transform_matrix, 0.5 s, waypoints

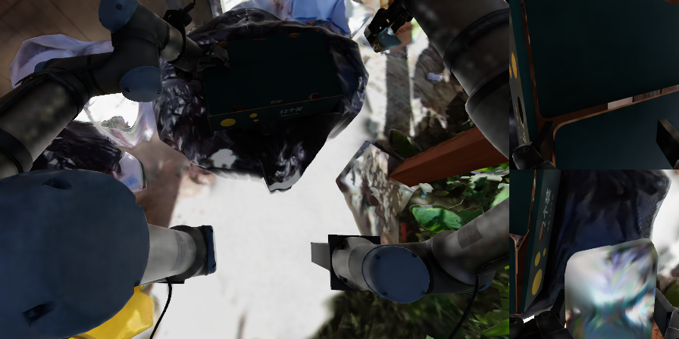R 656 -351 640, 0 9 -100, 46 -88 -8, 72. L 539 138 609, 24 -45 -86, 13 -86 49, 88. Camera 72 -2 1202, 27 3 -96, 3 -100 -2
right matrix: 0.887 0.461 -0.001 0.656 0.459 -0.883 0.094 -0.351 0.042 -0.084 -0.996 0.640; gripper: 0.072
left matrix: 0.962 0.134 0.237 0.539 0.232 -0.861 -0.452 0.138 0.144 0.490 -0.860 0.609; gripper: 0.088

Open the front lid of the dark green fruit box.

right matrix: 0.887 0.462 0.000 0.656 0.460 -0.883 0.094 -0.351 0.043 -0.083 -0.996 0.640; gripper: 0.032
left matrix: 0.962 0.137 0.238 0.524 0.235 -0.861 -0.451 0.130 0.143 0.489 -0.860 0.658
